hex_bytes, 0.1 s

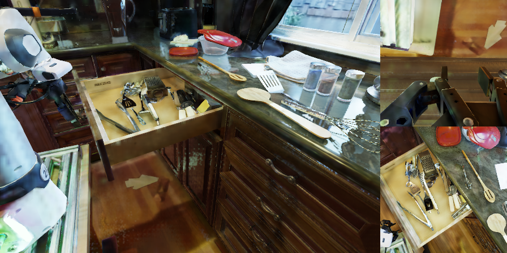R -396 377 607, 18 98 11, -51 0 86, 40. Camera 293, 0 55 83, 100 0 0

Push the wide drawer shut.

7BB802815800800800868
